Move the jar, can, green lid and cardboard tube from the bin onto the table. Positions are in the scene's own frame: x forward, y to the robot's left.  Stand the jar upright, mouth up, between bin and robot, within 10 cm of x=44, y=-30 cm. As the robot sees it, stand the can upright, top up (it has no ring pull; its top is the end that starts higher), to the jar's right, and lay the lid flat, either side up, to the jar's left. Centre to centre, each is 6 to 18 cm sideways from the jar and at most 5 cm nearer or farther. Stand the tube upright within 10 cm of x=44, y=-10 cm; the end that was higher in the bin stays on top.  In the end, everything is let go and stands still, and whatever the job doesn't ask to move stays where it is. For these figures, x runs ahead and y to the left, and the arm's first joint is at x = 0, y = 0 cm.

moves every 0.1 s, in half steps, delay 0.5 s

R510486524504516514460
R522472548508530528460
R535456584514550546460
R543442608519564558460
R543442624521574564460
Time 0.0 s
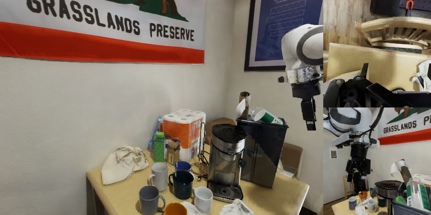C513 R634549383527596489431511428085e664469282

R537446632519578564466
R525464638517580564475
R515480644513580562484
R503502642508576556494
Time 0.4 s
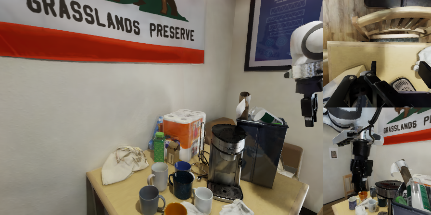C513 R637546389512599490421503439059e665469282

R497518636504570550500
R485536612502554536500
R477548592500540526500
R481534560500524514500
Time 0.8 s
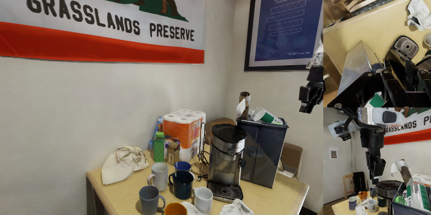C513 R644539407475597502407476473023e667469285

R486518536500514508500
R492500520500510504500
R494490514502506504500
R496486512502506502500
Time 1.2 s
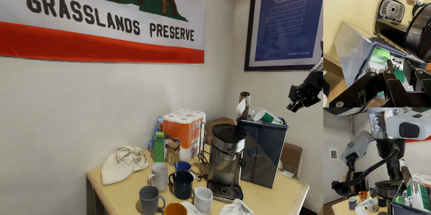C513 R643542424454587517411453501020e665469293

R496488510
R496490508
R496492504
R498496502
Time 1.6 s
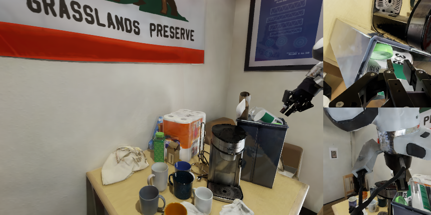C513 R642547429452586519413450507020e663470298

hold
hold
hold
hold
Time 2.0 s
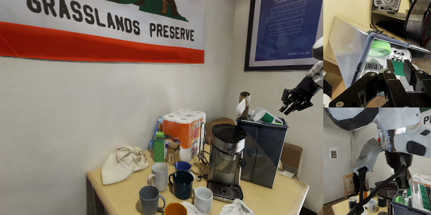C513 R641546430452585521414450509020e663470298

hold
hold
R484532512500498500500
R468564524502496500500
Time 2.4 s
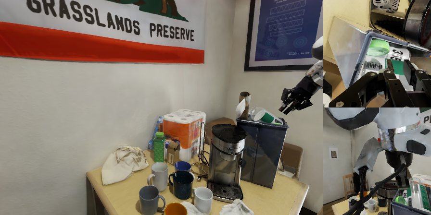C513 R641545430452585521414450509020e663470298

R458588530
R456602528502494496500
R466590522500496496500
R474572518
R486544510
R494524506
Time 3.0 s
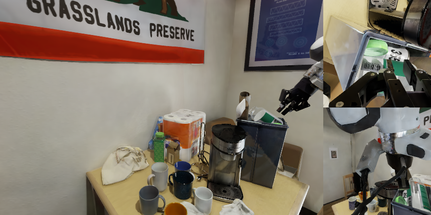C513 R638548432451585522415449509020e662470300

R500512502
R500508500
R500508500
R500508500
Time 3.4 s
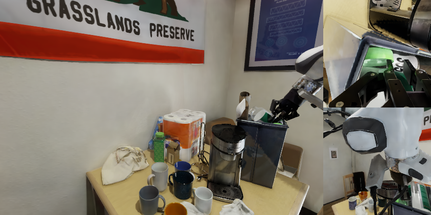C513 R633560435452585521414450509020e658471306

R500508500
R502508500
R502508500
R502504500
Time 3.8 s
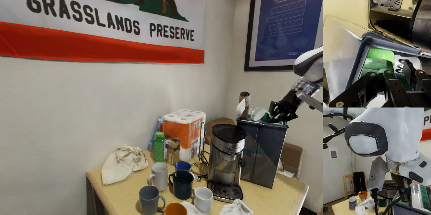C513 R632561435452585521414450509020e658472307

hold
hold
hold
hold
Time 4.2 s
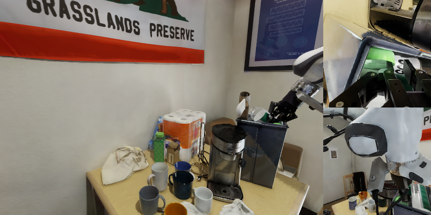C513 R632561435452585521414450507020e657472307

R500500500500500500480
R500500500500500500480
R500500500500500500482
R500500500500500500492
hold
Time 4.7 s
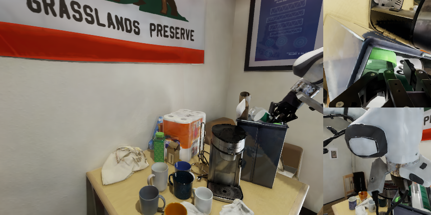C513 R632562435452585521414450507020e657472307

hold
hold
hold
hold
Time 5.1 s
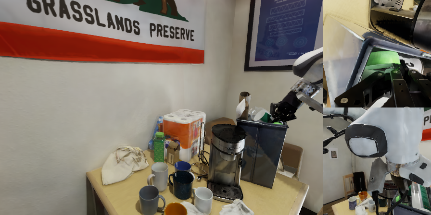C513 R632562435452585521414450507004e657472307

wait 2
R498488496492500506496
R496478494482500510496
R490456488474498514496
R488434488470500516496
R480418494484496496496
R476412500498492476496
R468412502516486446496
R458408500527482428496
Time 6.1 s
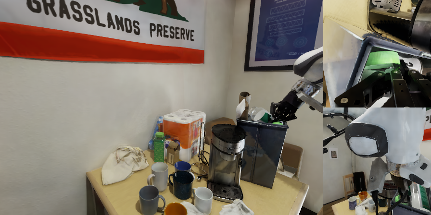C513 R632561434450585518415448508004e658472307

R448420492533488426496
R444436482535496432496
R440474457532512446496
R435506435530522458496
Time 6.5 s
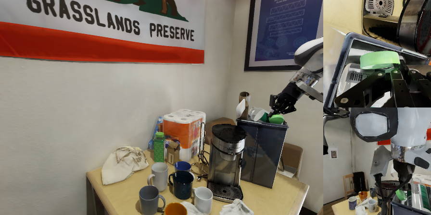C513 R630551435452587513413451508004e657472307

R437544413526532474496
R441566403524538484496
R461600400522538492496
R477624404520538494496
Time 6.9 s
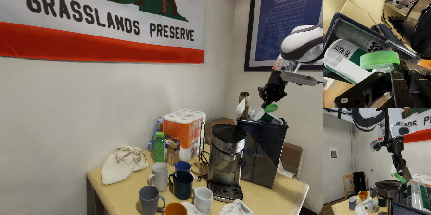C513 R620540435485596525401485496004e656470301

R499646414518534496496
R515656424518530496496
R529662438516526498496
R536664450514524498496
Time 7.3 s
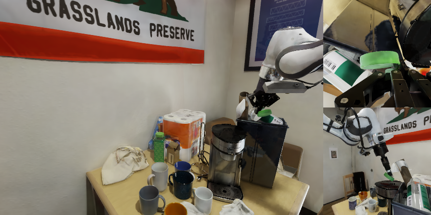C513 R607547424504593538400500509004e656469294

R538668460512522498496
R536670466512520498496
R534674470510518500496
R532676474510516500496
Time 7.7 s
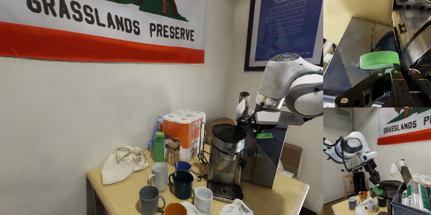C513 R604569412513589544403502525004e655469292

R530676478510516500496
R528676480510516500496
R522658490508512502496
R514640504508510502496
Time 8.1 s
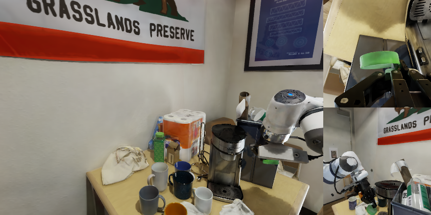C513 R609595404519586547406502534004e651470299

R506610518506506502496
R500588526506504500496
R498562530506502500496
R498544530508500500496
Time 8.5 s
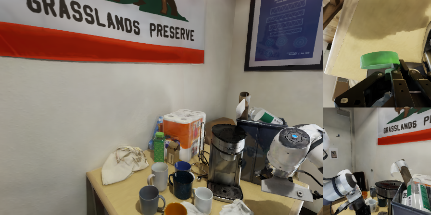C513 R614621397524584549409502541004e644476314

R498522530508500500496
R500508528508500500496
R502498526508500498496
R502496524508500498496
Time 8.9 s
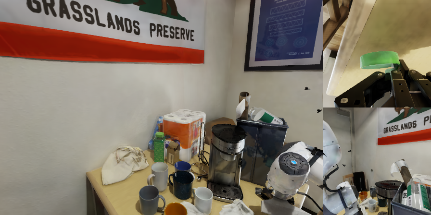C513 R616639394525585547410502544004e637484326

R504496522508498498496
R504496522508500498496
R504496520508500498496
R504498514
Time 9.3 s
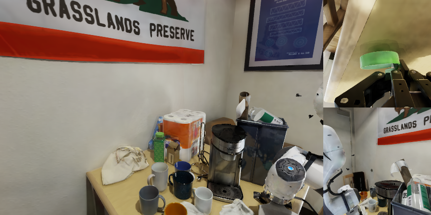C513 R615643395525585547411501545004e635487330

R502498508
hold
hold
hold
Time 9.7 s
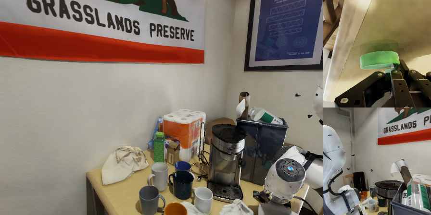C513 R615643397524584549410500544004e635487330

hold
R500500498498500500540
R500498498498500500540
R498478492498500500540
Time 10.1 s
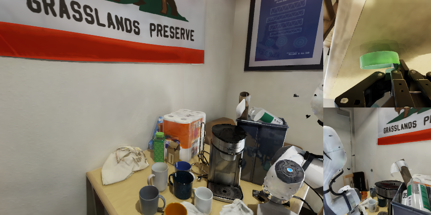C513 R615643398525583551410500544004e634488330

R494456484498500500540
R488422482500498498540
R484392478502496496540
R480350474504494490535
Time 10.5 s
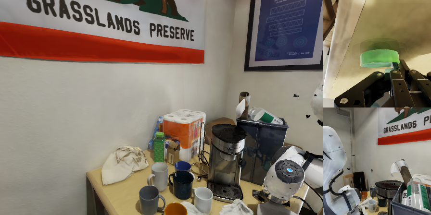C513 R615643398525582551410500544010e634488330

R480320474508492486526
R480300474508490484517
R482294474510488482508
R486296478508488484500
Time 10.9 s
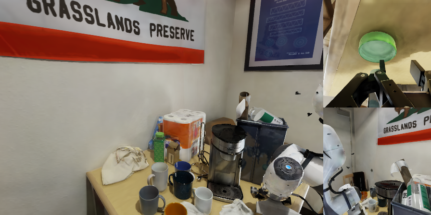C513 R614639399525582551410500544045e635485327

R490302482506488484500
R490306490504488486500
R490312494504486488500
R488314502502486488500
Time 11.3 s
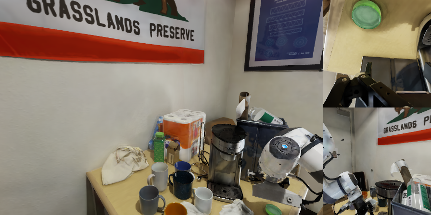C513 R608616400527579556409503541076e641476312

R484316510502486490500
R480318516502486490500
R476320522500486490500
R476324530500486488500
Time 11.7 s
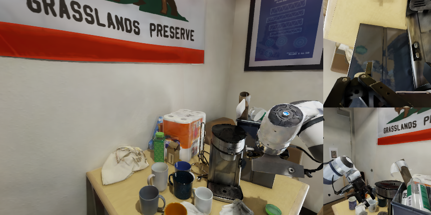C513 R603587401529573561407506536075e650470295

R476328540498484488500
R480340556498484488500
R483354570496482486500
R493384590494484486500
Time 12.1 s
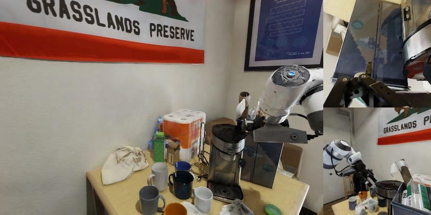C513 R600559405527570566405508530075e658468284

R497414608492484486500
R503464608492488488500
R505502604492490490500
R497518572492492494500
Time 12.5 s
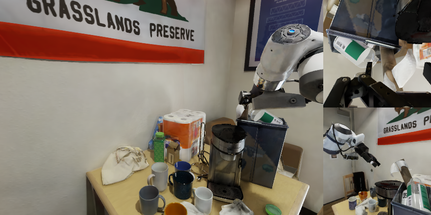C513 R596532412525566571403511523075e660469281

R490516544494494496500
R488504522494494498500
R488496510496494500500
R490494506496494500500
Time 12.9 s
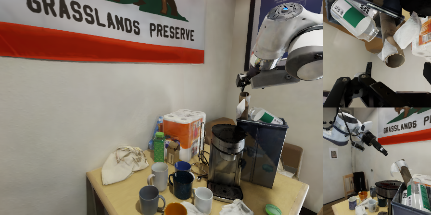C513 R598518426525564573403517518075e658469286

R492496504496494500500
R492500504496494500500
R494502504
R496504504
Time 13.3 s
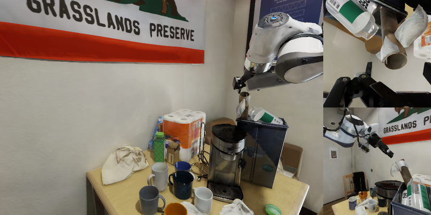C513 R598520432526565572403519517075e654469292

R498504502
hold
hold
hold
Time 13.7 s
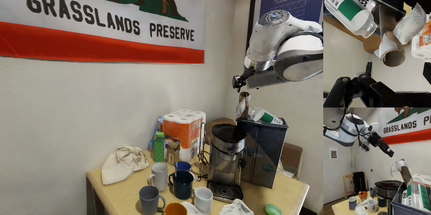C513 R597519433524566571403520515075e654469292

hold
hold
hold
R508520522
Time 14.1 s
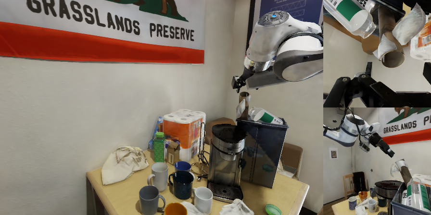C513 R597520433524566571403520514075e654469292

R514540544498502500500
R519554558
R521558564
R514546556
R512534546
R506516530
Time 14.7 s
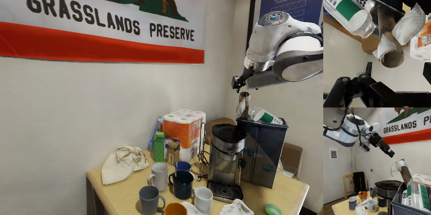C513 R597521434523566571403520514075e653469293

R502502518
R502496510
R502492506
R502494506
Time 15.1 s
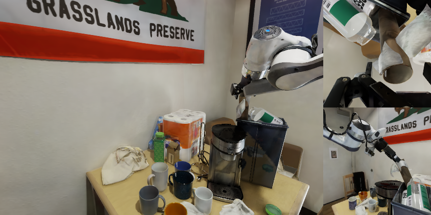C513 R600530442524568569403519514075e651470298

R504496506
R504496504
hold
hold
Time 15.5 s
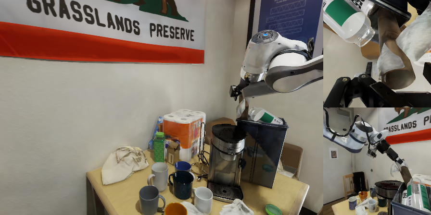C513 R600531444523568569403519514075e650471301

hold
hold
hold
hold
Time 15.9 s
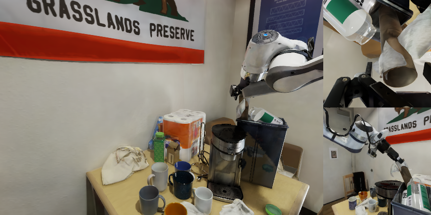C513 R601530445524567570403520514075e650471301

hold
hold
R500502498500500500460
R500502498500500500460
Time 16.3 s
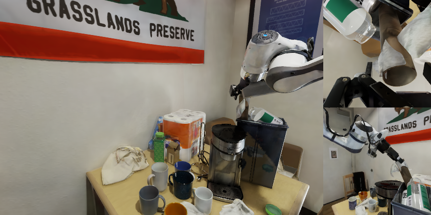C513 R601530445524567571403520514075e650471301

R500502498500500500460
R500502498500500500460
R500502498500500500460
R500502498498500500460
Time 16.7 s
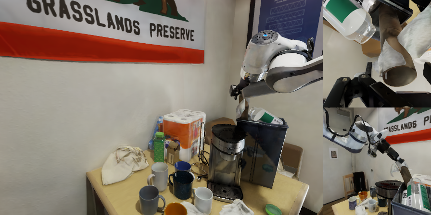C513 R601530445524567570403520514074e650471301

R500502498498500500460
R500502498498500500460
hold
hold
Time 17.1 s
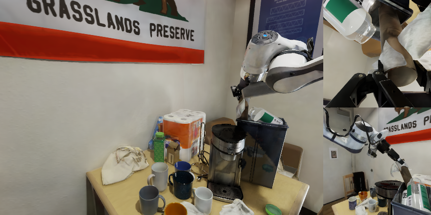C513 R601530445524567571403520514045e650471301

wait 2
R496478494
R494454490
R482408474
R470364458
R457330440
R453316430
R459338430
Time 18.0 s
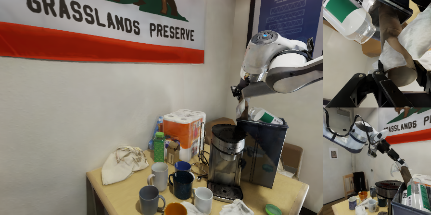C513 R601530445524567570403520514045e650471301

R467366436
R481414426498502502490
R491450414496504502490
R507500396494508502490
